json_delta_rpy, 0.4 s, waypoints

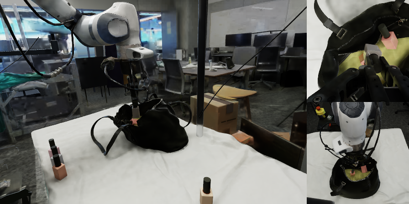R 625 145 172, 2 0 -100, 39 92 1, 17. Camera 322 -468 395, 51 80 -32, 83 -55 -5

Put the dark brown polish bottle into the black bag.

{"arm": {"position": {"x": 47.5, "y": 16.6, "z": -32.5}, "rotation": {"roll": -0.2, "pitch": 1.6, "yaw": -3.5}, "grip": 0.00}}
